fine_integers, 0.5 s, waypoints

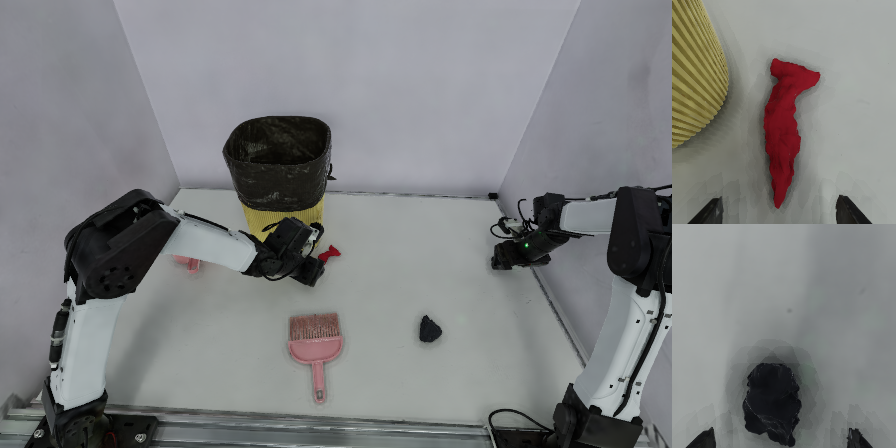R 438 -466 29, 34 9 -93, 20 -98 -2, 70. L 398 63 36, 59 -33 -74, -49 -87 -1, 67. Camera -161 -12 682, 75 1 -66, 3 -100 2
43798,-46553,2871,-30194,-2943,-5513,6956,39773,6318,3608,26821,-7057,10424,6652

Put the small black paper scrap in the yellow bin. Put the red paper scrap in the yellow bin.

45408,-46164,1385,-30201,-2814,-6028,6980,43368,3751,1558,26195,-6771,11478,6622
